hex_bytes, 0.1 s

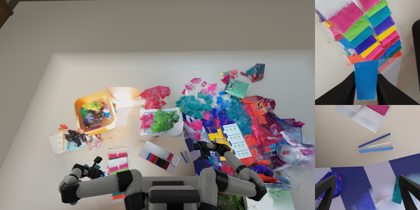R 274 1324 451, -50 86 -5, -5 3 100, 84. L -399 1324 293, 49 87 1, 82 -45 -35, 26. Camera 1465, -1 83 55, 100 2 0

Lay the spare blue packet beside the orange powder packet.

74E7F67F07E977C81F0F27877A080B86B7D2829C16
